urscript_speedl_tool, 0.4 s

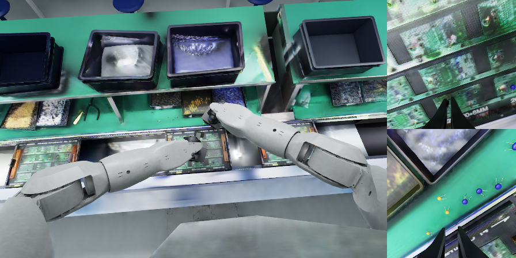R 91 908 412, -2 98 21, 81 14 -57, 14. L 9 905 230, 10 99 6, 97 -8 -25, 5. Base. Head -6 68. Camera 944, 0 92 38, 100 0 0

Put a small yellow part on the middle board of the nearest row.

speedl(in_tool([0.014, -0.008, 0.021, -0.02, 0.01, 0.02]), a=5) # right
rq_move(217) # right
speedl(in_tool([-0.020, 0.026, 0.012, -0.01, 0.00, 0.00]), a=5) # left
rq_move(255) # left
set_base([0.000, 0.000, 0.000])
set_head([0.00, 0.00])
